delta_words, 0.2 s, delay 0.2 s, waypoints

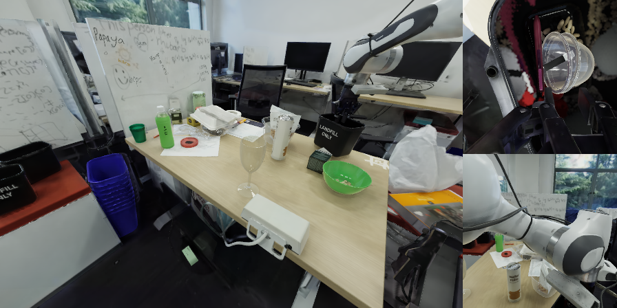R 541 292 794, 0 100 0, -100 0 -8, 33. Camera 451, 1 53 85, 100 -3 0

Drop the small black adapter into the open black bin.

R up 80 near 1 tipaway 0 open 51
